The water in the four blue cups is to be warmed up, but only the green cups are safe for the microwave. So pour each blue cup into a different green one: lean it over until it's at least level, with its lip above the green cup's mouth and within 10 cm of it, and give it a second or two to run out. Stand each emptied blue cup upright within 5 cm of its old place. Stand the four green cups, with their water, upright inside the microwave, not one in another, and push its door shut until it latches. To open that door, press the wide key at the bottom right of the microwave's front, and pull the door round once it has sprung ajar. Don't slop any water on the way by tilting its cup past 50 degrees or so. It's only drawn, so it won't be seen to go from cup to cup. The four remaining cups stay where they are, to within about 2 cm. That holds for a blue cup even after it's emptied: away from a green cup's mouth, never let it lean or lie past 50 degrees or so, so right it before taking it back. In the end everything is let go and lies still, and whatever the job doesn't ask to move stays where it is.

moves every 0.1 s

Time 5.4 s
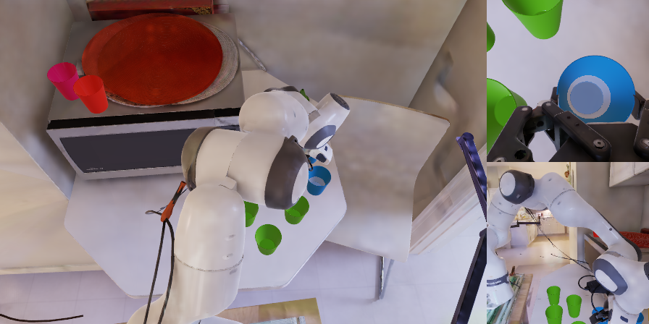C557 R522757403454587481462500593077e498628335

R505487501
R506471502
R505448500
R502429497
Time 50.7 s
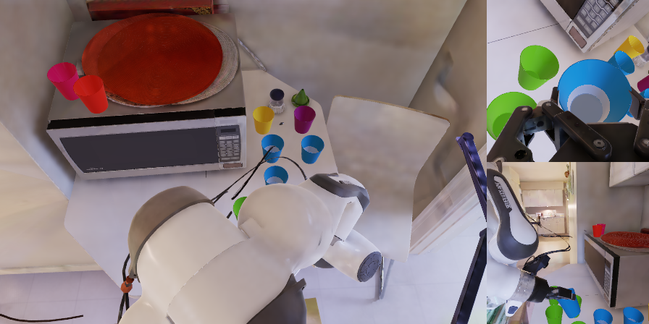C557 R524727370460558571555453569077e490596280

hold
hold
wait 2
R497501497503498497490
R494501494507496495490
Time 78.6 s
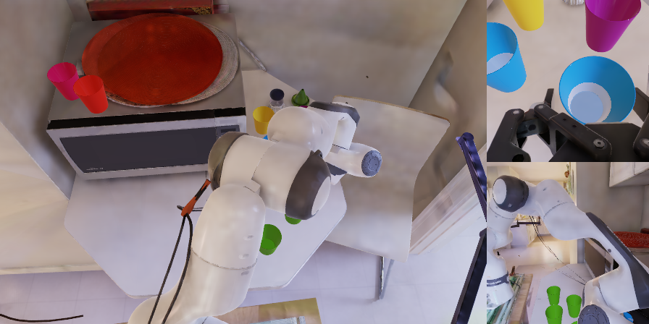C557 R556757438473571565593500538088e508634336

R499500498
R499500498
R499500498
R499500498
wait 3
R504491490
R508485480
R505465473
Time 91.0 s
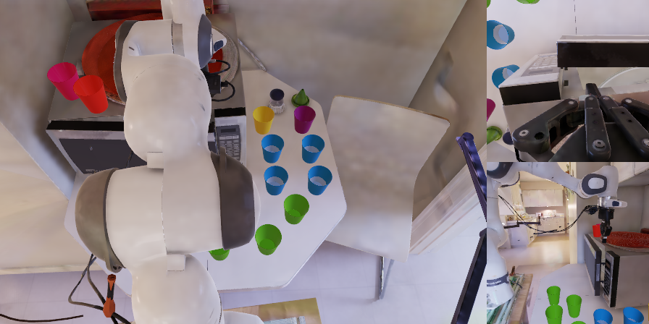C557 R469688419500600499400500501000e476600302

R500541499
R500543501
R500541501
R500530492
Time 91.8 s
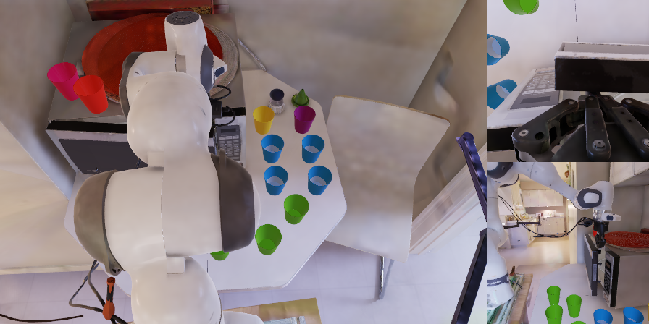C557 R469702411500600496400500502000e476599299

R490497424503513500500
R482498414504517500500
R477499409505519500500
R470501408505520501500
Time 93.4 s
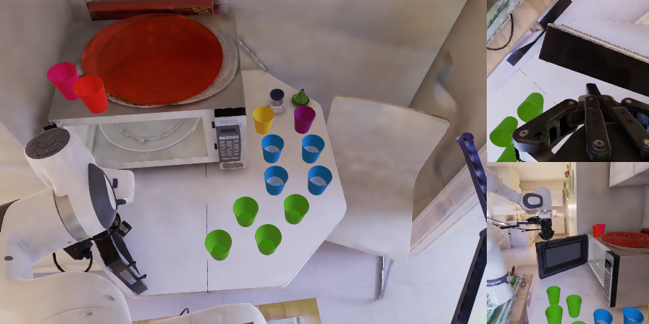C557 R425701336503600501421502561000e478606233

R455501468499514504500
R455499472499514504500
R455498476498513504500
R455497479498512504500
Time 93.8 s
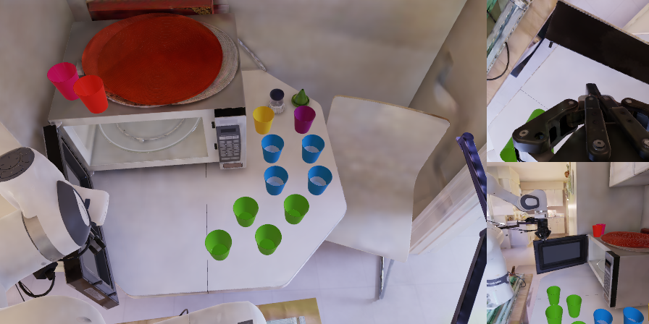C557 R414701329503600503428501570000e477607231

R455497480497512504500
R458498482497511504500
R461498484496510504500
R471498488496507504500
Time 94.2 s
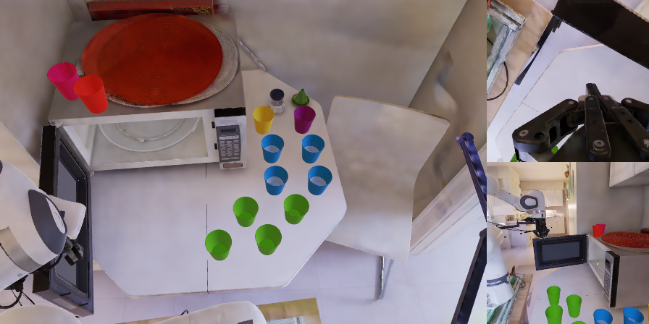C557 R405701325504600503434500575000e476606231

R479498492496505504500
R485499495496504505500
R488499496496503505500
R489499496497503504500
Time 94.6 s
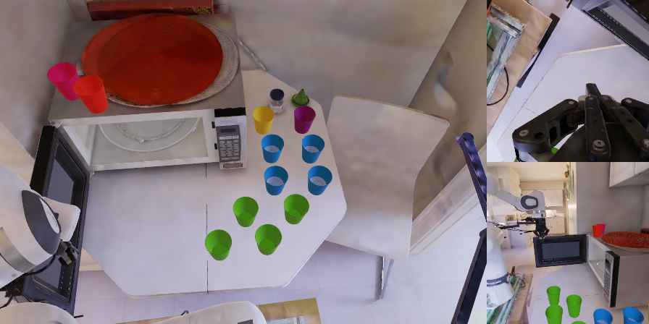C557 R403701324504600503435500576000e475606232

R489498496497503504500
R491498497498502504500
R494499498498502503500
R497499500
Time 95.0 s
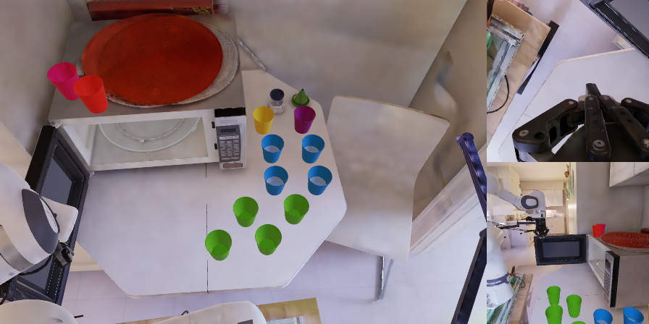C557 R401701323501600500437500578000e475605233

hold
hold
hold
hold
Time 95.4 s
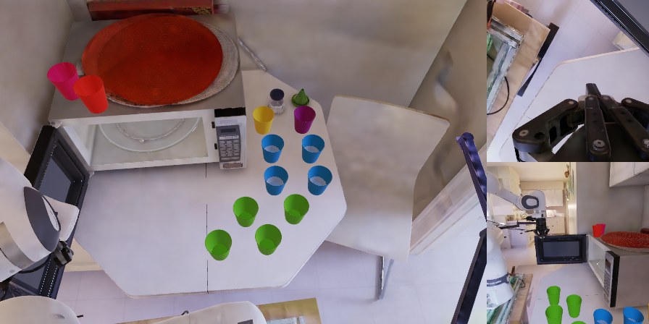C557 R401701323500600499438500578000e475605234

hold
hold
hold
hold
hold
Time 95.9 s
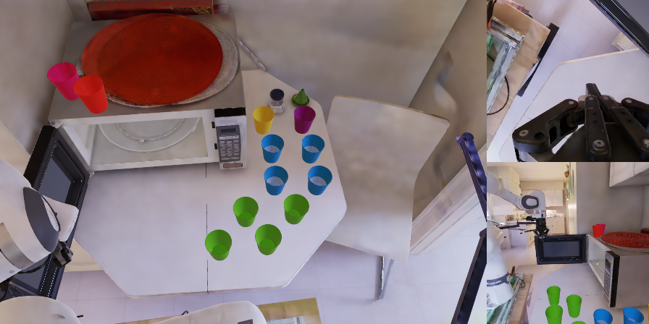C557 R400701323500600499437500578000e475605234

R505493502501500500540
R509485503501500500540
R515476504501499499540
R520468504501499499540
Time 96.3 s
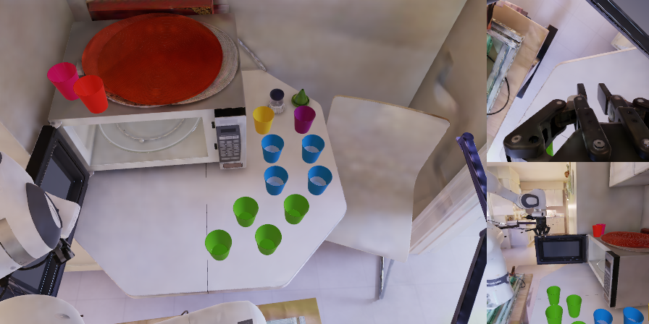C557 R401697324498600499439499579026e476605233

R521469504501498498540
R520473503501497497540
R516483502501497497540
R513490501501497496539
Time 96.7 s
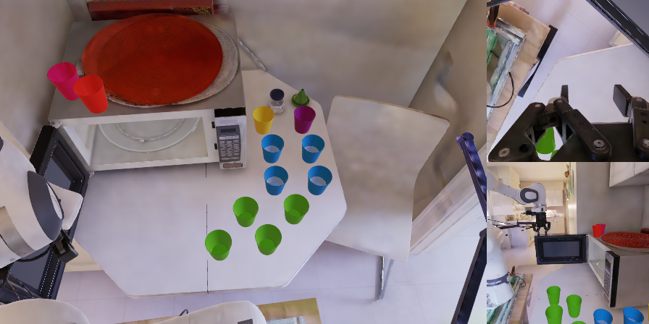C557 R404691325497600499439499579057e478607231

R511495501501497496531
R510497501501497496521
R510497501501497496512
R510497501501497496500
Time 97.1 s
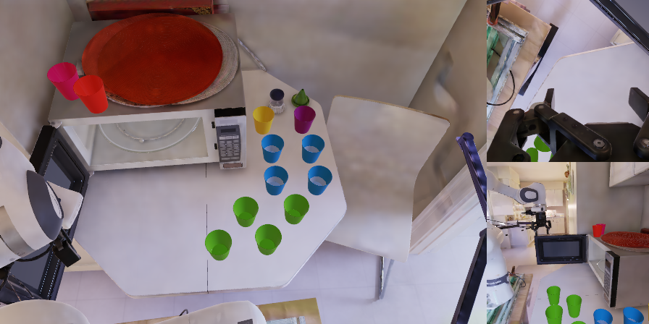C557 R405690325498600499439499579088e478607230

R508497501501497497500
R506498501
R504498501
R502499502
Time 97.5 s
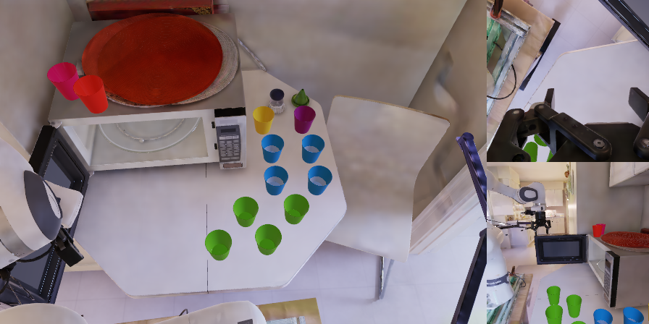C557 R406689325500600500437500577087e478607230

R501500502
hold
hold
hold
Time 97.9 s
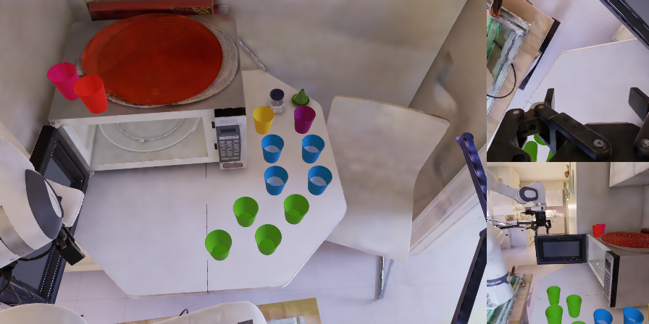C557 R407689325500600500437500577087e478607230

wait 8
R500501501499501500500e501498504
R502502503497504500500e504493512
R505505506494508500500e508486525
R510510511491513499500e513478541
R514519514488518497500e516472560
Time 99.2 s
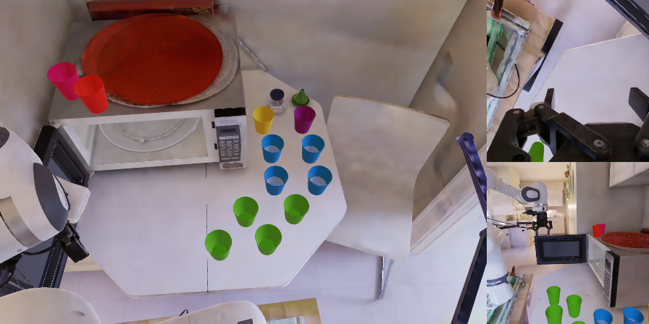C557 R410691327501600496442504582087e479605235

R518530517485522493500e515468577
R522545521484526489500e508469591
R528560524484528483500e496473601
R535573526486530477500e483480607
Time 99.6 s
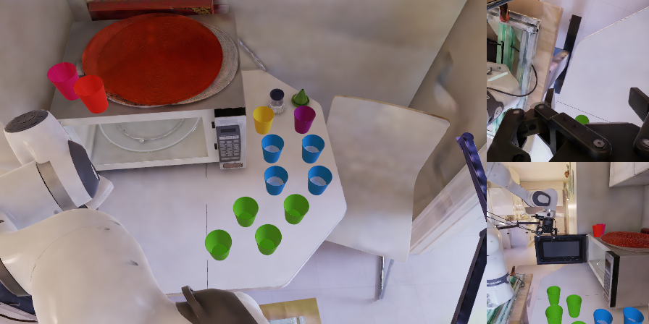C557 R421702333510597480466522591087e481597256

R543583527489531471500e470489607
R553588527494530466500e457499602
R563587527499528461500e446508592
R572579527505525458500e438516579
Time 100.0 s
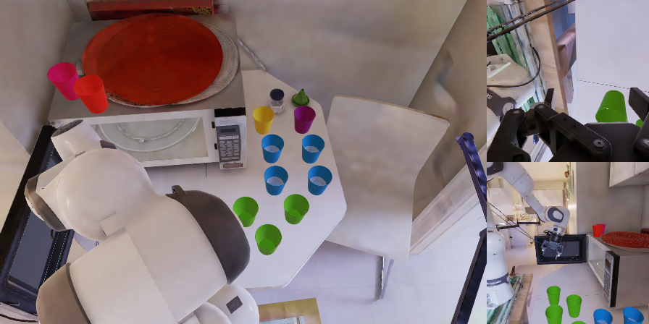C557 R440725340534588465504535593087e472596282

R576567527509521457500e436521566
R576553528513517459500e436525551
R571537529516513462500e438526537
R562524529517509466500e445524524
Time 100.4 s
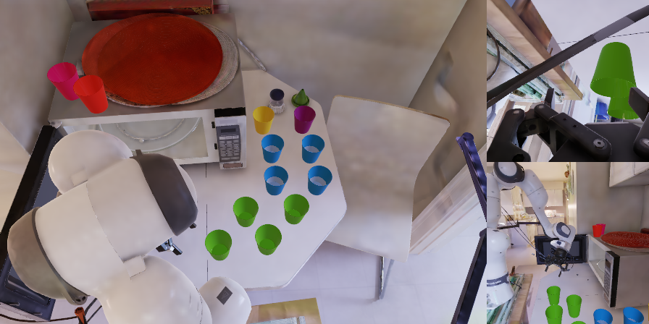C557 R465740346560571463533520592087e457602298

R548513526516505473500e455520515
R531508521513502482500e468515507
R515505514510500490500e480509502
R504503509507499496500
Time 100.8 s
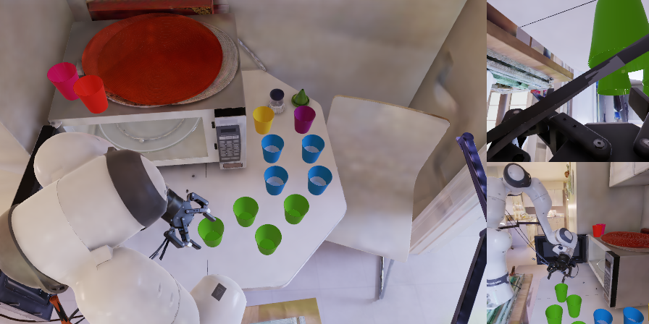C557 R476742351572560466540504592087e447606302

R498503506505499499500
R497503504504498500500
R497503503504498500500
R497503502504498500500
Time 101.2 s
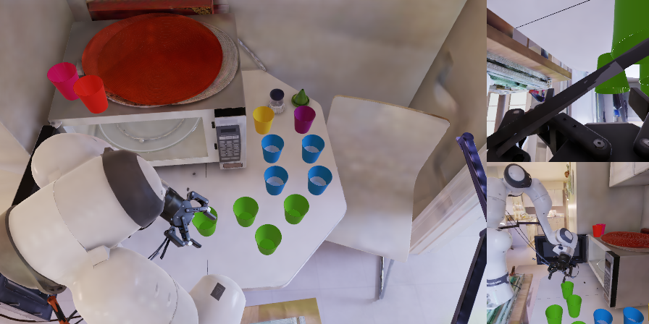C557 R476742352573560467540502592087e446607302

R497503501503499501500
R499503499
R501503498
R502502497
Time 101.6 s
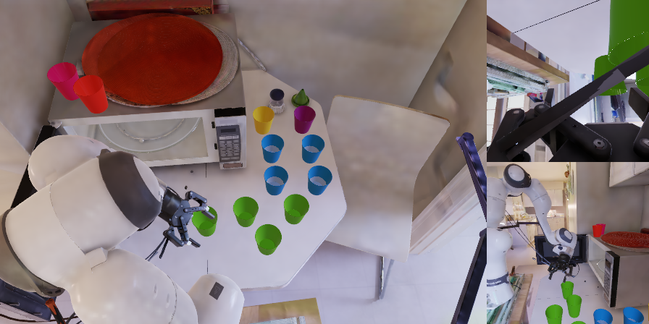C557 R475742352573561469539500592087e446607302

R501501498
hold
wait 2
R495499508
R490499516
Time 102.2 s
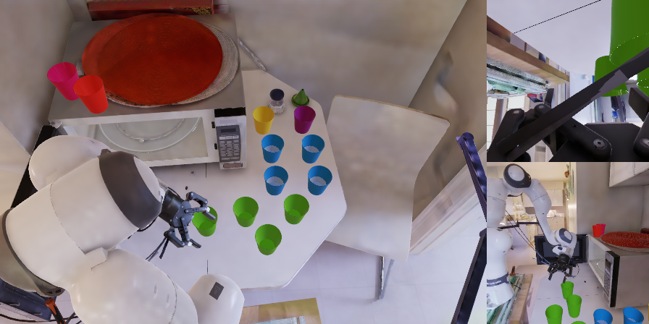C557 R475743353573562470539500592087e445607302

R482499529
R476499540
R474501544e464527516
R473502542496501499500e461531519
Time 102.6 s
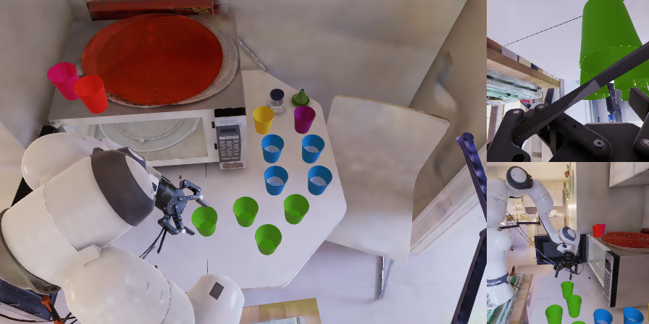C557 R469742363572564473537497593087e442609303

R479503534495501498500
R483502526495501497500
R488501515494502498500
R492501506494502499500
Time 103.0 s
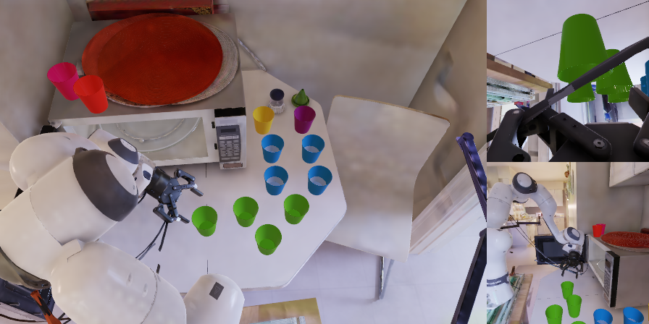C557 R466743371573563474537496593087e436614306

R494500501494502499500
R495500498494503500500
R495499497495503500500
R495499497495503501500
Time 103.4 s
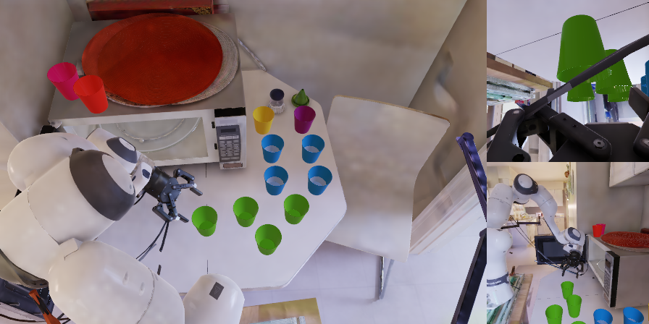C557 R465743371573562473537497593087e434616307

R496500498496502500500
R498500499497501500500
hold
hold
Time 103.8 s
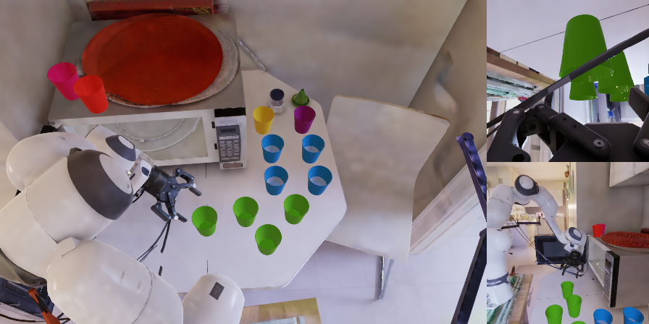C557 R464742371573561470538500592087e433617308

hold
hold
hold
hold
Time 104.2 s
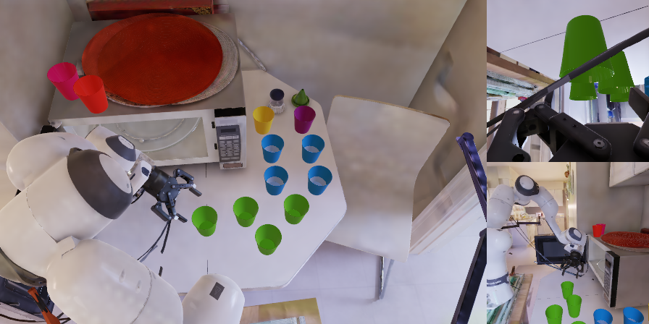C557 R464743371573561470538500592087e433617308

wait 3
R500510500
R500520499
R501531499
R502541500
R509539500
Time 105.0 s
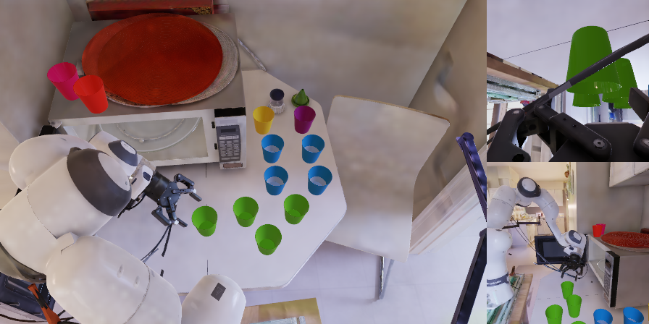C557 R464747370572561468539502592087e432619310

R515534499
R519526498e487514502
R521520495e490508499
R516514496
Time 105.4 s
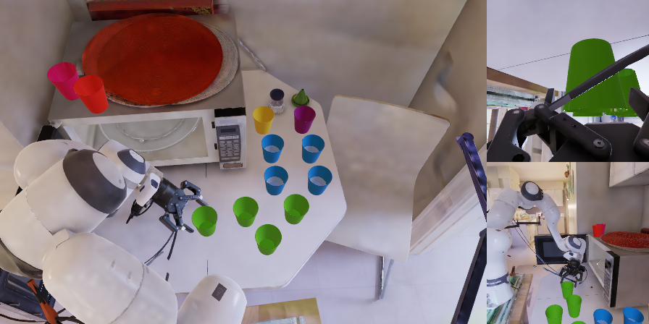C557 R469756368573560467540501592087e429624313

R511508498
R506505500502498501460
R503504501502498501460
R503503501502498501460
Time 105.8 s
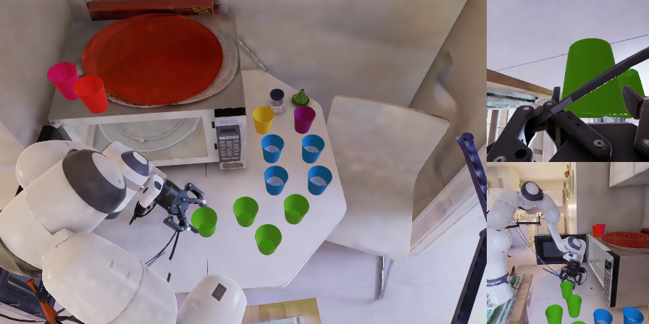C557 R470756368573560467540501591074e428624313

R503503501502498501460
R503504501501498501460
R502504500501498501460
R502504501
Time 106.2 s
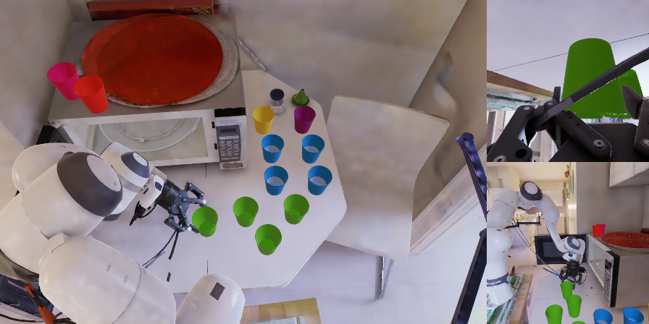C557 R470756368573561469539501592073e428624311

R502504501
R501504501
R501504500
R499489501
R498474502
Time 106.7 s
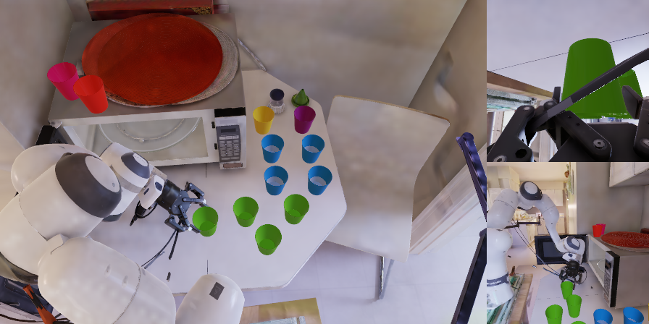C557 R471756368573561470538500592073e428623310

R496450502500498500490
R493428501500496500490
R488424501500486498490
R483430501500477497490
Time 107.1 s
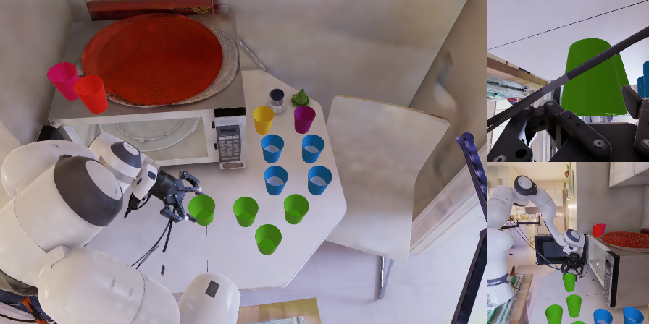C557 R468742372576561477530498595073e431616304

R480447501500470495490
R480461503501467494490e529469465
R481471508502466492490
R481477515503465493490
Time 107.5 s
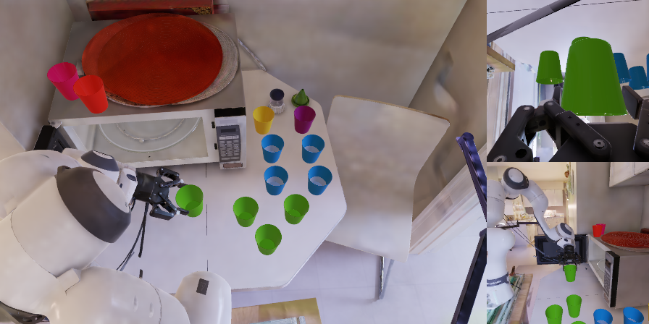C557 R462732373582557500501498600073e437609295

R480481522504465494490
R480482527504465495490
R479483532505465496490
R477483535505466496490
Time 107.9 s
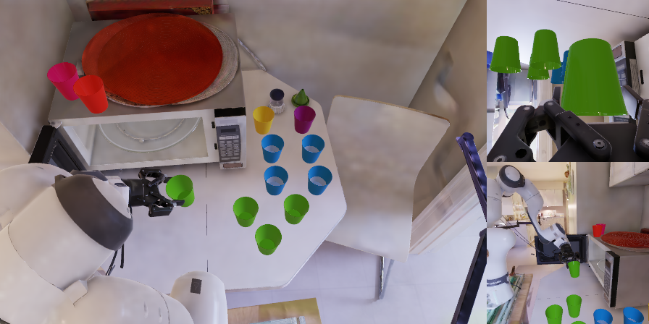C557 R454729381579550535460498592073e440606289

R475485538505466496490
R473486541505465497490
R472487545505465497490
R472488547505465497490
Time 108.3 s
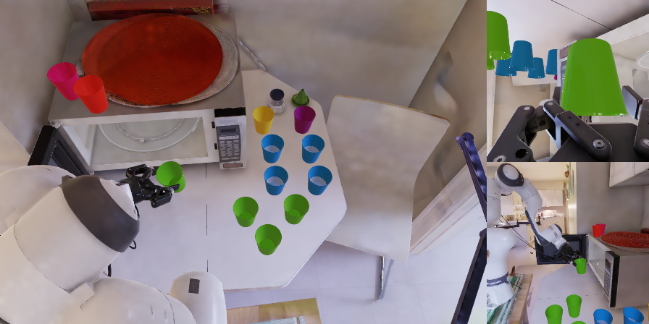C557 R446728393563546562430500571073e442604289

R474488546505468497490
R475489545505471497490
R480490538505478498490
R485491534505483499490
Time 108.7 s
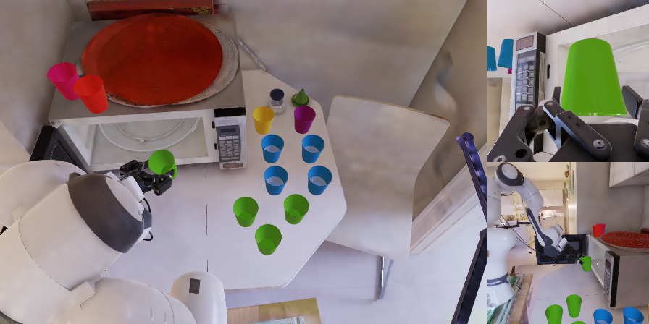C557 R440728402544544578413502548073e443604290

R489491527505490500490
R491490522505494500490
R493489519505497501490
R493488518506497501490
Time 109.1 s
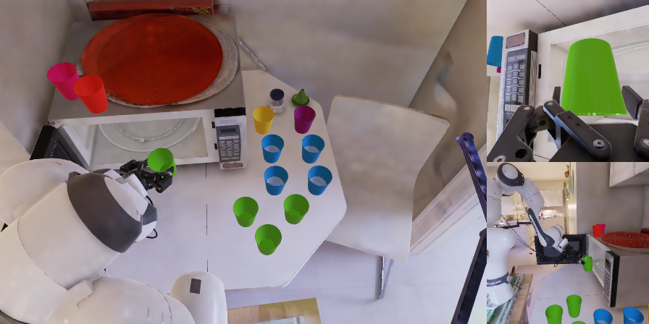C557 R439728403541544580410503544073e442605290

R494488518506498501490
R494488518506498501490
R496490515505499501490
R497493510503499501490
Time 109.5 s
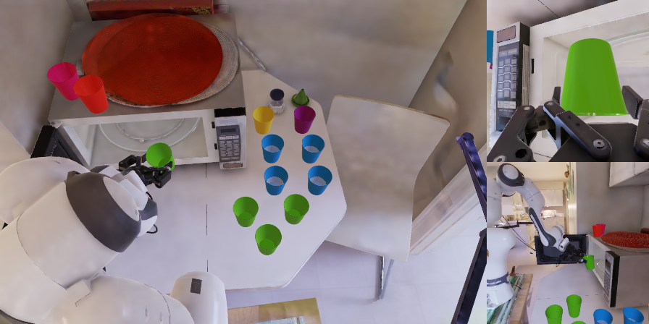C557 R438726407539542582410501543073e441605291

R498496505
R499499501
hold
hold
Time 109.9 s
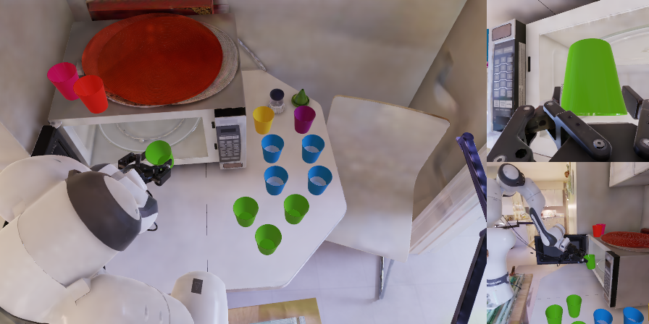C557 R437725408538541583409500542073e441605291

hold
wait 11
R502501510
R504503522
R506505538
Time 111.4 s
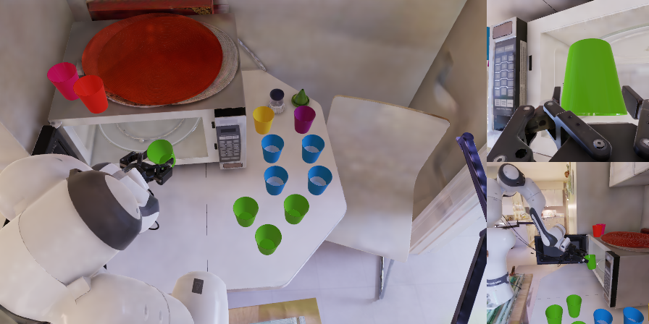C557 R439725410539540583410500543073e441606293

R506509551
R504513559499498500490
R503516562e469534537
R501518563e473536541
